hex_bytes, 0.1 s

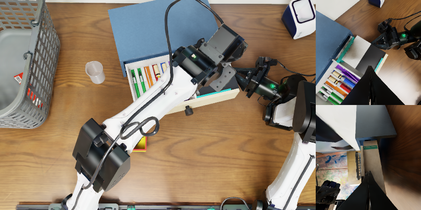R 240 808 403, -84 3 54, 0 100 -5, 0. L 166 694 346, 39 84 39, 71 0 -70, 0. Camera 898, 0 94 33, 100 0 0

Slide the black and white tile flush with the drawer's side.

8027FE7FA800800800FFF800800800800800800FFF
